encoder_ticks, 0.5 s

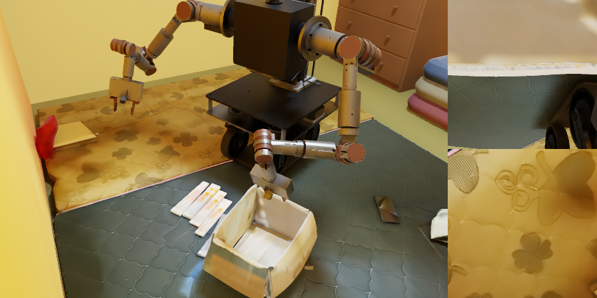R joints -78 52 103 -120 40 116 -19, 460 -451 359, 29 -1 -96, 61 -77 20, 72. L joints -116 -64 127 -91 -62 111 -57, 379 363 267, -47 -8 -88, 10 -99 4, 72. Camera 1320 938 1210, -62 -55 -56, -66 75 0
1157,2643,3216,684,2505,3364,1828,72,723,1314,3492,1016,1347,3314,1395,72

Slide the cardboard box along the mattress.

1157,2643,3216,684,2505,3364,1828,71,783,1266,3530,1144,1461,3201,1489,72
